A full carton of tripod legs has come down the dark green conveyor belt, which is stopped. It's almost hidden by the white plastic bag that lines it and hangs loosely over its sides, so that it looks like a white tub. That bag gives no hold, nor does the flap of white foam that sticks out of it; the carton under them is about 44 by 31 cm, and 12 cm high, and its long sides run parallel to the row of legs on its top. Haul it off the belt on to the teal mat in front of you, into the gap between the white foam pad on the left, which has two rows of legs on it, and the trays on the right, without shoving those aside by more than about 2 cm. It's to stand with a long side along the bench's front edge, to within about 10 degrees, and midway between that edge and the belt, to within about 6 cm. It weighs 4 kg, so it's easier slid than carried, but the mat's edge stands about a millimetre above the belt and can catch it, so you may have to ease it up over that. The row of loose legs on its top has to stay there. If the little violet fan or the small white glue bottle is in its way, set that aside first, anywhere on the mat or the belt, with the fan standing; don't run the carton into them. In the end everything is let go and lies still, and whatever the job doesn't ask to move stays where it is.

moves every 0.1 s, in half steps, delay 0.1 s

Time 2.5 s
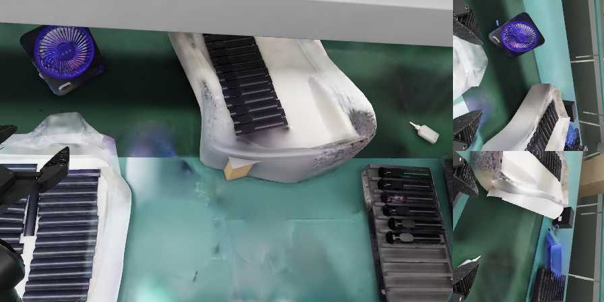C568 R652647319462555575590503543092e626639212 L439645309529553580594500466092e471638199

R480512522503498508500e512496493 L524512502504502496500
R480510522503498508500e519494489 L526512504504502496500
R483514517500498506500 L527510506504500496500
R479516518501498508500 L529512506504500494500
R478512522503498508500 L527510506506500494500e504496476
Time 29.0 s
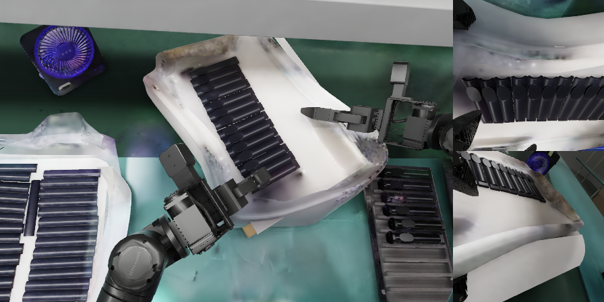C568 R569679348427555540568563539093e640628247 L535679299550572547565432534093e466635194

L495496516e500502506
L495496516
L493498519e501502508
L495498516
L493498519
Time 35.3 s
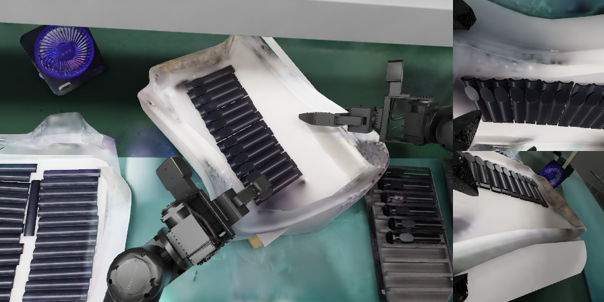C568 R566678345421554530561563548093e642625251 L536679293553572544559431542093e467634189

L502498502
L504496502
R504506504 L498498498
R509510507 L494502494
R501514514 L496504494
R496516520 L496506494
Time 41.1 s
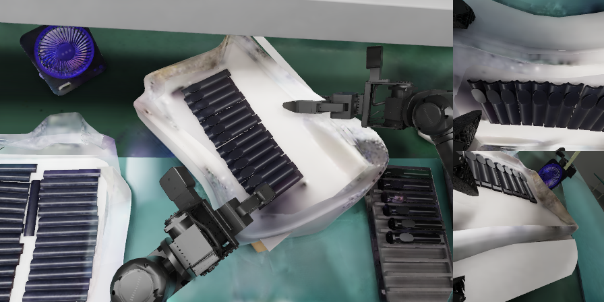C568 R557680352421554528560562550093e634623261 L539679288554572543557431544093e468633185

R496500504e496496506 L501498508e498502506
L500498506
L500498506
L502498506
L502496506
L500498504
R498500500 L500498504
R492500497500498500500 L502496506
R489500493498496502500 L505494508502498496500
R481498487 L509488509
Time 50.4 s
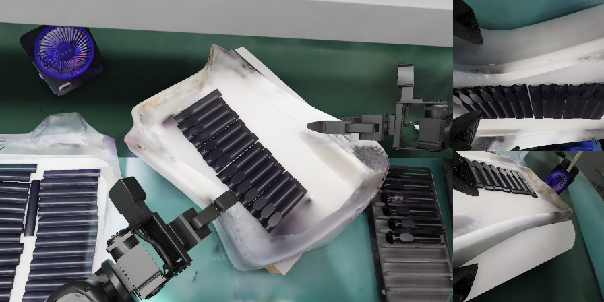C568 R570674335422557526562566543093e645625247 L519673285555568549555427540093e446615179

R518494495498508498500 L481498511502506502500
R519494493496512498500 L481496513504510500500
R523494490496514498500 L472498522506510502500
R523494488496514498500 L471498520506508502500
R523494488496514498500e516500473 L471496518506508502500
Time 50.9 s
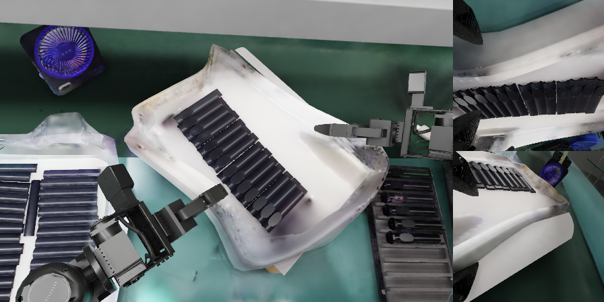C568 R573673333425558531566567535093e645628241 L514672288558566547557425534093e441613184

R518496493498508500500e523492482 L481498511504506502500
R523502490496508496500 L481500513504506502500
R521498488496512496500 L481498515506510500500
R521494488496514498500 L471498520508510501500
R523496488494514498500e516498469 L471498520506510502500
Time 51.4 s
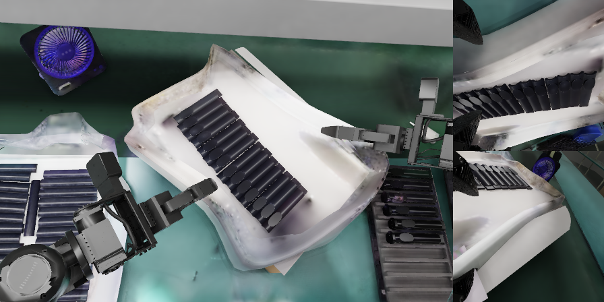C568 R577671330428560535569568526093e646629236 L509671291562564546560424525093e437611189

R523496488494514500500e522494468 L473498520506510502500
R523504488496510496500 L481498515504506502500
R519502489498510496500 L481500513504508502500
R519494491498514498500 L479498516506510502500
R521496486494514498500 L471500520508510501500
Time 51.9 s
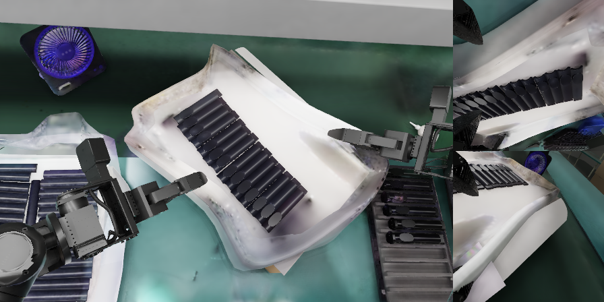C568 R580669327432561540571568516093e648629229 L504670295565562544562423516093e433608195

R521496486494514498500e510498469 L475498518508512501500
R523496488496516498500e511496465 L475500520506512502500
R519502489498510498500 L485500513504506502500
R517502489496508498500 L483502513504506502500
R519498489496512498500 L483500513506510500500
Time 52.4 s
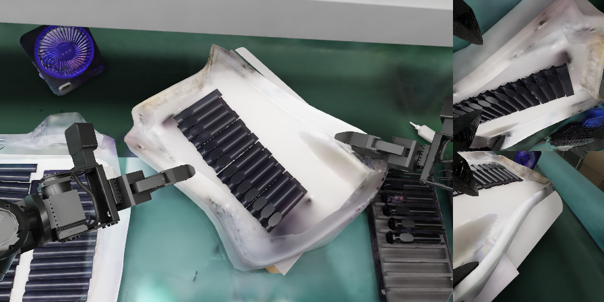C568 R584668323436563545572569505093e648630221 L499670300568560542564423506093e430606201

R519496487496514498500 L475500520506510502500
R519498483494514498500 L477502520506512502500
R521496484494516498500 L477500520506512502500
R515500491496510498500 L485500513504506500500
R513500489498508498500 L485502513504506500500
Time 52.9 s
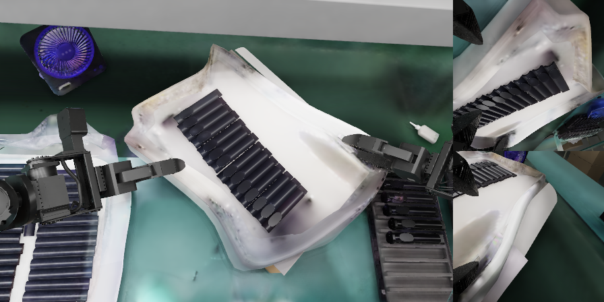C568 R587667320442565549572569494093e647631214 L494669304572558539564423496093e428605208

R517500487496512496500 L483504515504510502500
R519500481494514498500 L478500524506510502500
R519498481496514498500 L480500524506510502500
R519500483496514496500 L479502520506510502500
R513500487496510498500 L487500515504508500500
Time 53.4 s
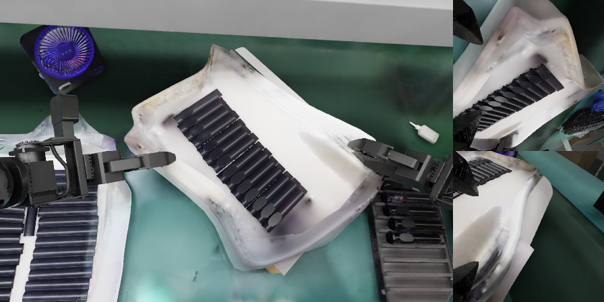C568 R590666316447568552571568484093e645631207 L489670308575556535564424486093e427604214

R513500487496510498500 L487502517504508500500
R515502485496512498500 L485504519506510500500
R512502479496512498500 L486502525506510502500
R514502479496514498500 L486502525506510502500
R514502479496514498500 L488500525506510500500
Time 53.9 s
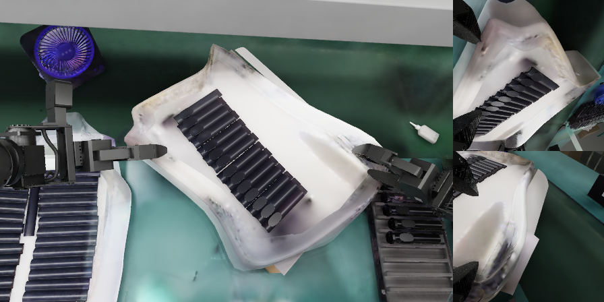C568 R592666312453570554569567474093e642631200 L485670313577555532562425477093e428604221

R513504485496510498500 L491502517504506500500
R511506485496508496500 L495504518504506500500
R511506483496510498500 L496506524504508500500
R508508479496512498500 L496506530504508500500
R510510477496512496500 L496504528506510500500
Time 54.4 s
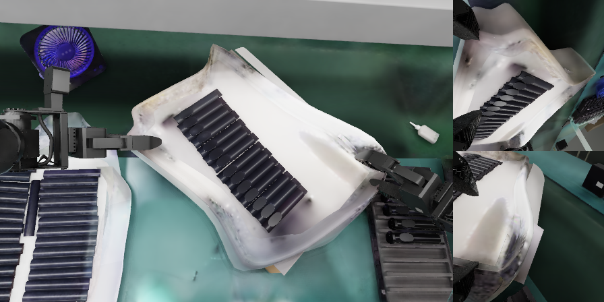C568 R593667307457571556566566466093e638631193 L483671319579554528561427469093e430605228

R508508477496512496500e503484466 L496504528506510500500
R509508483496508498500e516482475 L498504520504506500500
R501512480496504498500 L505506520504504500500
R499514482496508498500 L510510523504506500500
R497516482496510498500 L514510527504508500500
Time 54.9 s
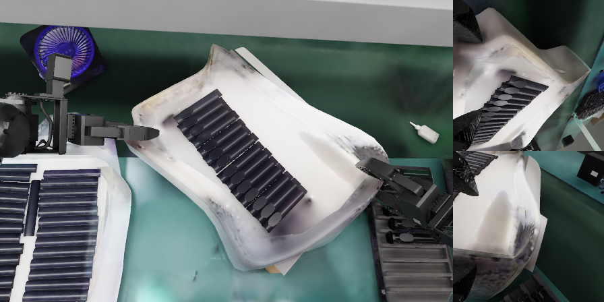C568 R593668303462573556563565458093e636629186 L482672325581553525558428462093e432606236

R497518482496510496500e502484474 L514508527504508500500
R497518480496510496500e512480475 L512508527504508500500
R495514480 L509506519502506500500
R495514488498502498500 L513506513502504500500
R498514494498504498500 L517508511502504500500
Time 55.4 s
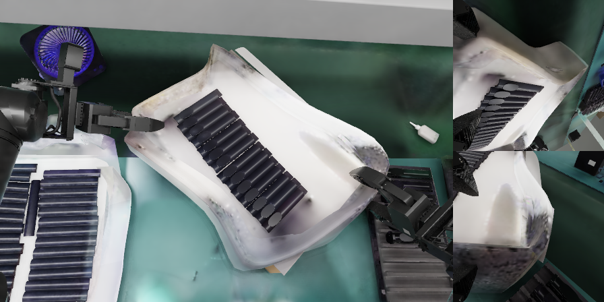C568 R591672299467575557561563452093e634626181 L484674331583552522556430456093e437607243

R493514492498504498500e509490491 L519510511502504500500
R495514492498504498500e518488493 L519508511502504500500
R495514490498502498500 L517508511
R498514494 L515506509502504500500
R498512496500504498500 L513506507
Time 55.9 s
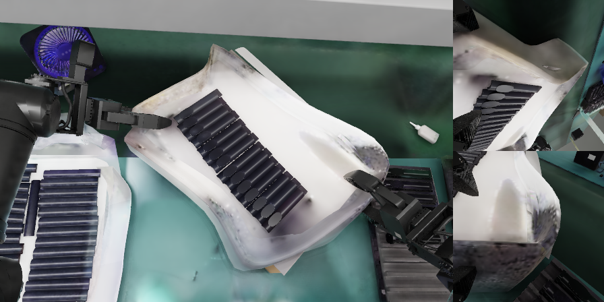C568 R589675297468576557559563449093e635625179 L488676333583552520555431453093e440608246

R500512496e512492497 L511506507502502500500
R498510494e520490501 L511506507
R502506494 L508502503
R502506498 L508502501
R502506500 L508504503
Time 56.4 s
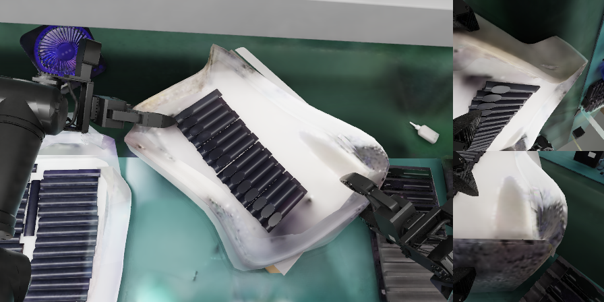C568 R588677296469576557558563448093e636624178 L490677335583552520554431452093e441609248

R502508500 L510504503
R502508500e514496505 L510504503
R502508500e516496505 L508504503
R502510498 L510504503500502500500
R502510498 L508506501
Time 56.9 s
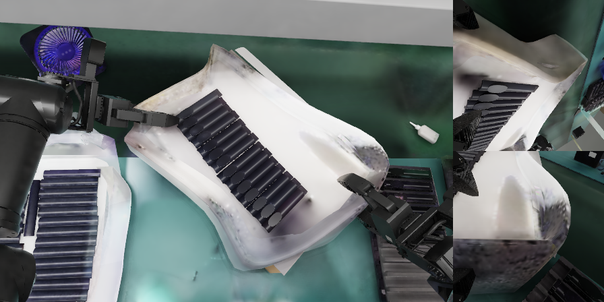C568 R587678296469576557558563448093e637624179 L492677336583551520554431451093e442610249

R502510500 L510504503
R502508500 L508504503
R502508500 L510504503
R502508500 L508504503
R504506500e510498505 L506504502
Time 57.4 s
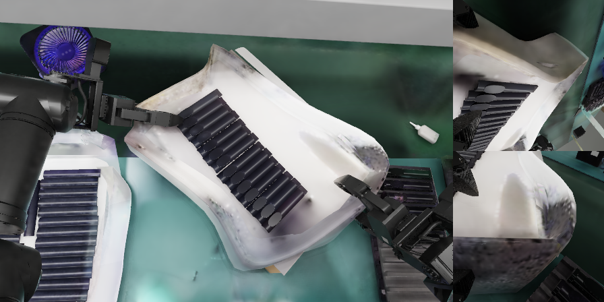C568 R586679296469576557558563448093e637624179 L494678336584551519554431451093e444610250

R506504502e512498505 Le506508498
R504504500
R504502500 L504498498
R506502502 L504500498
R506502502
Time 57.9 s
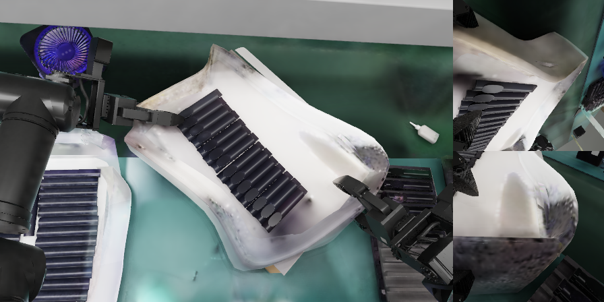C568 R586680296469576557558563448093e638624179 L495678337584551519553431451093e444611250

R504502500
hold
hold
hold
hold
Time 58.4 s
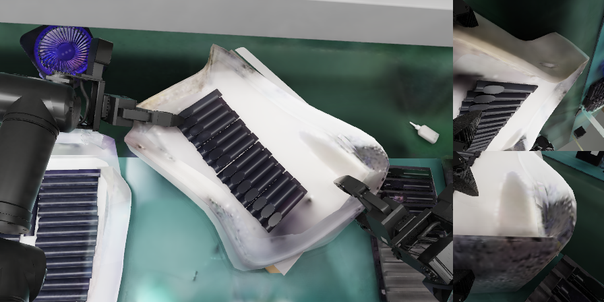C568 R586680296470576557559562448093e638624179 L494678337584551519554431451093e444611250

R498502504 L500502494
R495504508498502500500 L499504488
R493504509 L497502488
R491500509 L499502490
R492502507 L503500492
R492502507 L505502490
